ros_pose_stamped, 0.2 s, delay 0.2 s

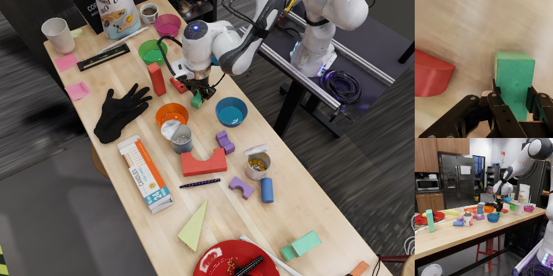R 512 -140 23, 0 0 -100, -28 96 0, 30. Camera 934 366 976, -31 -33 -89, -74 68 0
pose: {position: {x: 0.5123, y: -0.1396, z: 0.0226}, orientation: {x: 0.142, y: -0.990, z: 0.000, w: 0.000}}
gripper: {position: 0.0300}

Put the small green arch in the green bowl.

pose: {position: {x: 0.5109, y: -0.1391, z: 0.0247}, orientation: {x: 0.141, y: -0.990, z: 0.001, w: 0.000}}
gripper: {position: 0.0000}
